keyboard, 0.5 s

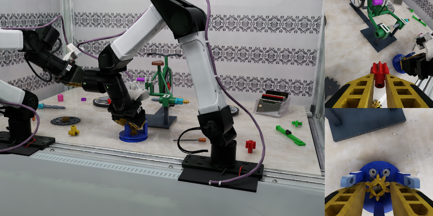R -89 358 1093, 27 86 43, 86 -1 -52, 33. L -253 242 1175, 77 57 28, 52 -33 -78, 13. Camera 398, 0 27 96, 100 -1 0

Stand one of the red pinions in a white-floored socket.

R> s1 x33 L> x13
